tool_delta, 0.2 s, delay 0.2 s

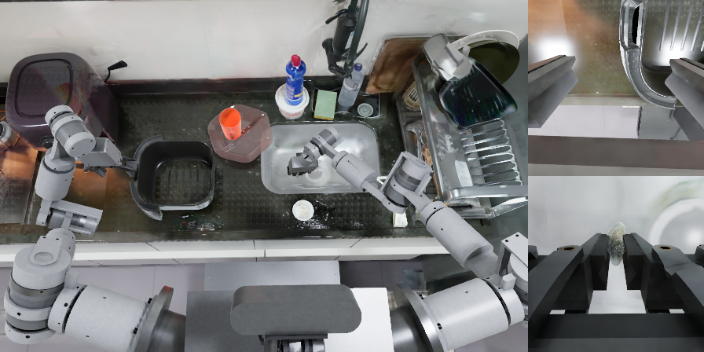R 129 1440 529, -5 99 16, 99 3 10, 12. L -436 1093 399, 1 100 -1, 100 -1 0, 74. Camera 1298, 0 94 34, 100 0 0

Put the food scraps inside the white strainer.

R497492486500498503488 L500500500500500500500
